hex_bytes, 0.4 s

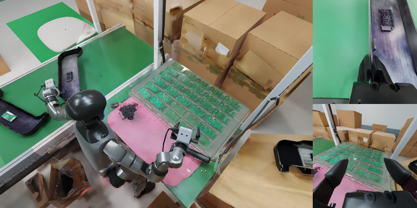R 143 705 353, 38 12 92, 93 -7 -37, 82. L -646 937 732, -11 71 69, 94 -16 31, 4. Camera 1000, 0 83 56, 100 0 0

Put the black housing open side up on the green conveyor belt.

80080080080080080000073A7BD8D084B8037B3FFF
